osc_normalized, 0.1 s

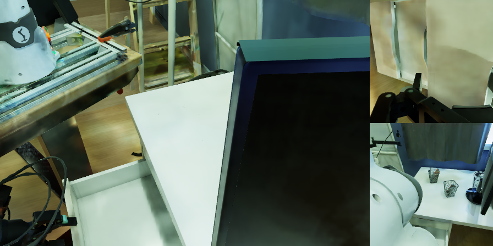R 266 -139 -208, 36 76 -55, 23 49 84, 88. Camera 717 -219 501, -48 55 -68, 75 66 0

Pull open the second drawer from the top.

[0.017, 0.000, 0.086, -0.096, 0.024, 0.064, -1.00]
